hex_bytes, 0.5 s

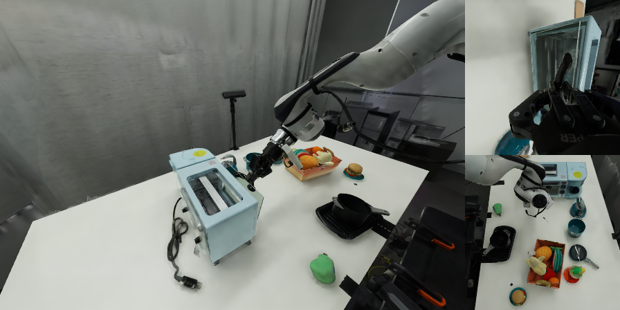R 63 410 499, -66 63 -40, -55 -77 -31, 25. Camera 587, -1 51 86, 100 2 0

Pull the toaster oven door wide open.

80349275C6DD7FD800B67
